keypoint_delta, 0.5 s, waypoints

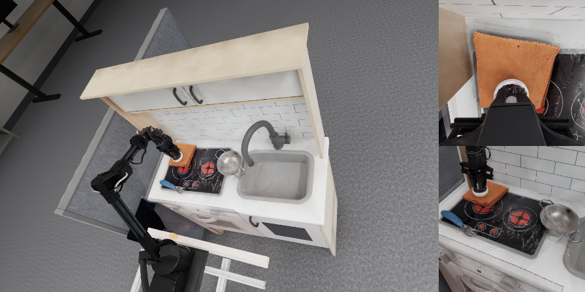R -526 710 519, 1 100 -1, 97 -1 -24, 15. Camera 764, -35 76 54, 91 42 0

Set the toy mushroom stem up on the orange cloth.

R500502500483499506516499498
